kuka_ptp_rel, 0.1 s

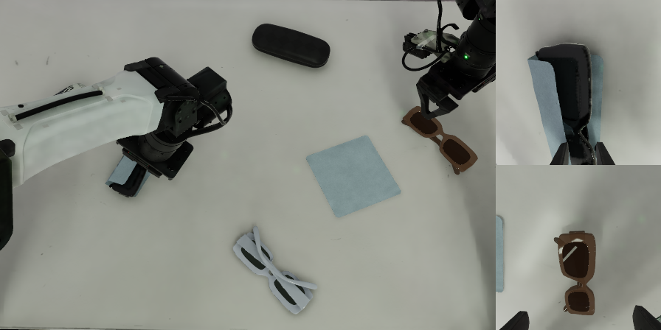R joints 9 129 115 -77 0 -28, 431 -335 101, -1 0 -100, 60 -80 -1, 79. L joints -43 132 104 -69 -24 -16, 349 168 46, 20 37 -91, -43 -80 -42, 22. Camera 2 -2 712, 45 0 -89, 0 -100 0

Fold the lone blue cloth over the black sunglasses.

R: GRIP(79.6)
L: GRIP(22.8)
